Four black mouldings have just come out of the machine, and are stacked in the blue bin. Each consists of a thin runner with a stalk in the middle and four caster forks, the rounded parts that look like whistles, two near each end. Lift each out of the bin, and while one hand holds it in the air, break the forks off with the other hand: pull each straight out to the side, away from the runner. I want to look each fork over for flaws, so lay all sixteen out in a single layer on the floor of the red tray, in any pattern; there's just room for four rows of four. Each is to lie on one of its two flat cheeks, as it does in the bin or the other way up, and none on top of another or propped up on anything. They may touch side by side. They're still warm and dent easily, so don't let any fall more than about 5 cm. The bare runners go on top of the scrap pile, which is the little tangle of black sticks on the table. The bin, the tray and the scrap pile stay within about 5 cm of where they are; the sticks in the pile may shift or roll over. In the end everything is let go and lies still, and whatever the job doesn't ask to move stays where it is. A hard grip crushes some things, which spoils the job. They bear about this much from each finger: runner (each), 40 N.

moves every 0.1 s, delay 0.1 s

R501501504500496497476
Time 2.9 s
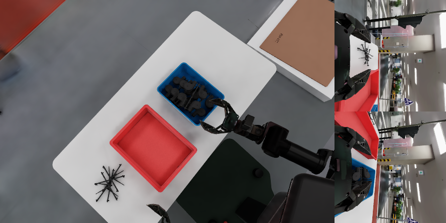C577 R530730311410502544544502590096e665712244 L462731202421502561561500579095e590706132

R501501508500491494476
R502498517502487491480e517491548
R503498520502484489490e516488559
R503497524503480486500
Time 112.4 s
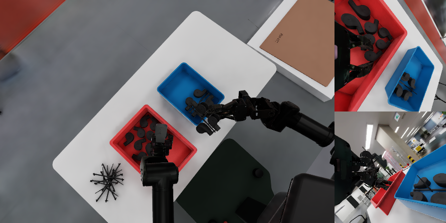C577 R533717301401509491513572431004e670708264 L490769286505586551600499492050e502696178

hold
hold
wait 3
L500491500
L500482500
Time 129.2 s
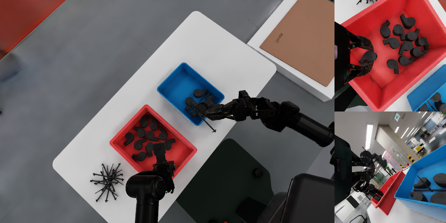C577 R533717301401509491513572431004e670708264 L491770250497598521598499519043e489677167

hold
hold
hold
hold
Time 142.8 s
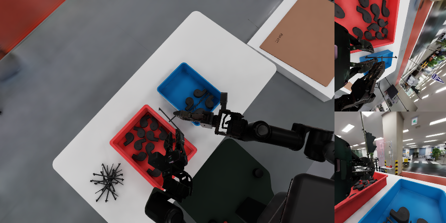C577 R503727303407527524526596493004e647717267 L504728287498554584575445537024e530716163

L502510516
L502510515
L501505509
L501501503e496498499
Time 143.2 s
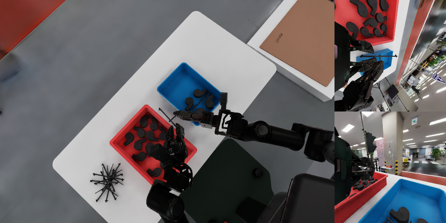C577 R503727303407527524526596493004e647717267 L504732292499554584575445536023e527715165

Le495498497
hold
hold
hold
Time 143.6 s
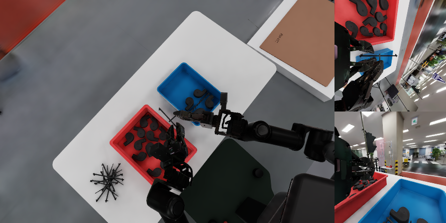C577 R503727303407527524526596493004e647717267 L504732292499554584575445536023e526715165

hold
L500500500500500500477
L500500500500500500477
L500500500500500500486
hold
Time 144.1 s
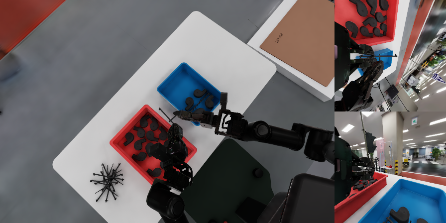C577 R503727303407527524526596493004e647717267 L504732292498554584575445536005e526715165

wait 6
R500501499500500500540
R500501499500500500540
R500501500500500499540
R500500500500501499527
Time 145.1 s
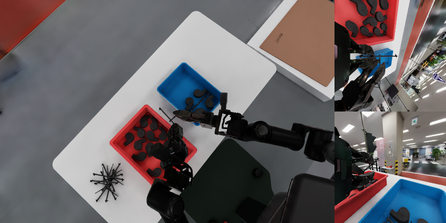C577 R503727303407527524526596493041e647717267 L505732292499554584575445536005e526715165

R500499500500500500515
R500500499499500500507
hold
hold
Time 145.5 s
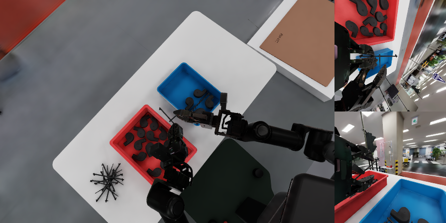C577 R502727303407527524526596492055e648717267 L505732292499554584575445536005e526715165

hold
hold
R512496497
R524493494501499500500
R527497501509492499500 L490501492
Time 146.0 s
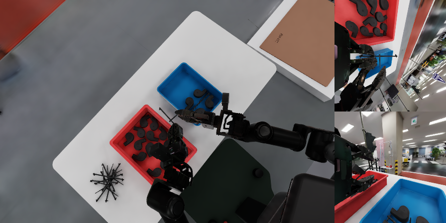C577 R507725302407527524526596493055e652714269 L504732292499554584575445536005e525714163

R525500508516485498500 L481503484
R522503517520483496500 L468505472497497499496e484491479
R519504518521482496500 L463506465495496497496e482489480
R517503519521482496500 L453503459492493495496
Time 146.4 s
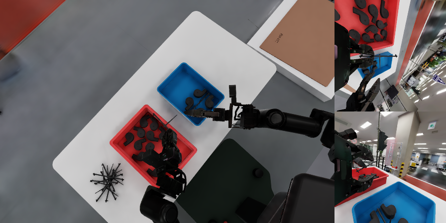C577 R515725304403525507526594524055e662705283 L494733283498556583574445539005e520712159

R517503520521482496500 L448499456489491492496
R516502520521482496500 L445496456488490492496
R516502521521482496500 L444497455489490492496
R516501520521482497500 L446497455489491492496
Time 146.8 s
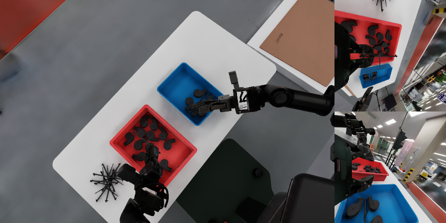C577 R522727311405530489519580557055e664692298 L474733264496570572560444557005e511704154

R516502519521482497500 L446498454488490492496
R516502518520482496500 L448498456488491492496e467461486
R515501518520482496500 L450499456488491491496e468458489
R515500519520482497500 L448500454487490492496
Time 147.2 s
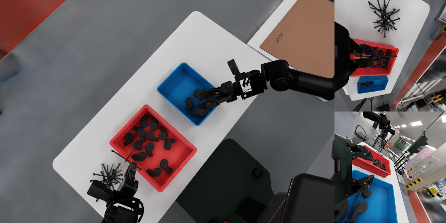C577 R529728317412540473502559581055e662682307 L453731245497581558545449573005e498691151

R515499518520482497500 L449501454488491492496
R515500518520482497500 L456516460491493493496
R515500518520482498500 L461532465493494495496
R515500518520482498500 L477541478496497496496e490483512
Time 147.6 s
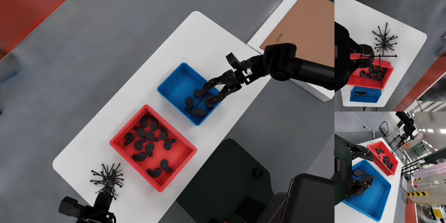C577 R535729323423552464479533592055e660675312 L435739227499589545533457584005e490678153

R515500517520482497500 L488540489e495489505
R515501516520482497500 L494537491
R515503516520482497500 L498531494
R510520512514487498500 L500524499
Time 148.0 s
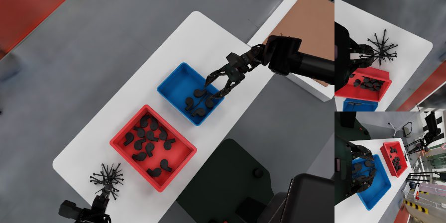C577 R542730329436567462454506589055e658672314 L431754224500589545531457585005e488675157

R504536507509492499500 L502522499
R501538499503496498500 L502513500
R499529496 L502507499
R499514498 L501502500
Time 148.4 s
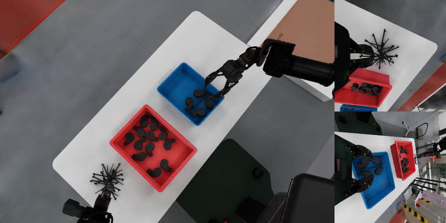C577 R542743331439570463448500585055e655675314 L431759224500589545531457585005e488676158

R501506499
hold
hold
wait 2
R497510497500500500469 L501501500500500500516
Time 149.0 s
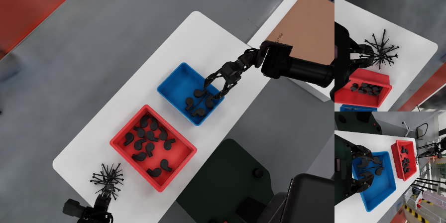C577 R543744331439570463448500585055e654677314 L431759224500589545531457585005e488676158

R493519494500500499469 L501501500500500500516
R491525491499500498476 L500500500500500500513
R489525491499501499491 L499499500500500500505
R488522492 L499488497
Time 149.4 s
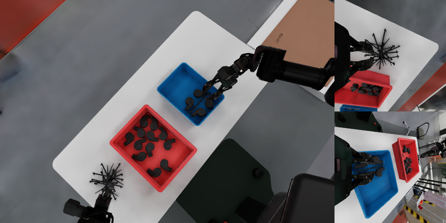C577 R539753329440571463449501586025e650681313 L431759224500589545531457585019e488676157

R488521491 L501477493
R489518493 L499466493
R490514494 L501463495e498489483
R494507497 L502458498e498487483
